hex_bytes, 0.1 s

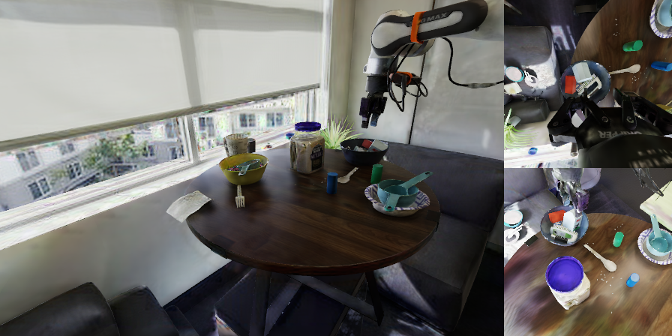R 405 224 894, -10 99 -1, -76 -8 -65, 63. Camera 374, -3 37 93, 100 7 0

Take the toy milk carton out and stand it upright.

8067AC82F83F7AC770476
